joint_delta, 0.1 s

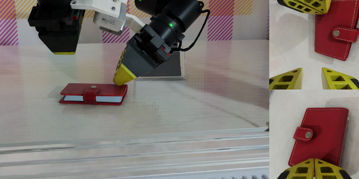R joints 35 112 58 -22 -49 -43, 220 3 30, -30 71 -64, 93 7 -36, 0. L joints -56 78 45 -32 -20 52, 215 85 94, 50 -16 -85, -84 18 -52, 23. Camera -373 65 197, 94 -14 -30, -14 -99 0

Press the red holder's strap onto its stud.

R506469515453544506500 L570407450454540572499
